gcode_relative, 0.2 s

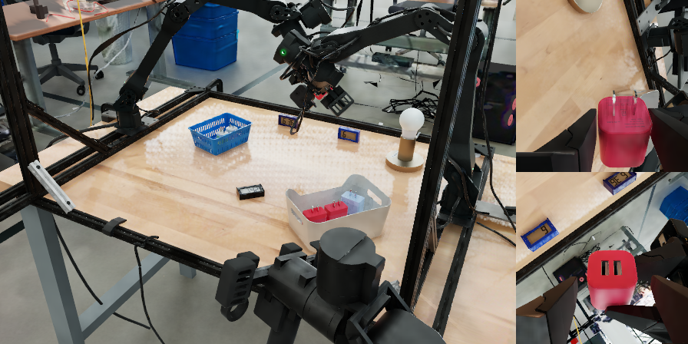R 127 -75 202, 78 31 -54, 9 80 59, 51. L 161 -69 198, -33 -71 -63, -36 -52 77, 33. Camera -984 -504 647, 76 41 -50, 48 -88 0

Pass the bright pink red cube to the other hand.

T1 G91 G1 X3.4 Y0.2 Z-2.1 A0.0 B0.0 C0.0 S46.4
T2 G91 G1 X-2.0 Y-1.2 Z2.5 A0.0 B0.0 C0.0 S19.8
